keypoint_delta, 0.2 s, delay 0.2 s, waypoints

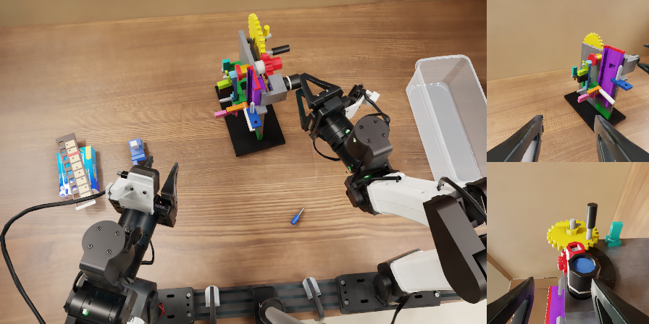R 115 680 431, -52 0 85, -4 100 -3, 49. L -144 645 248, 26 14 96, 97 0 -26, 44. Camera 891, -1 93 37, 100 1 0

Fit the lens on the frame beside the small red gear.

R491532511499472490499480508 L500499499505501500496501502
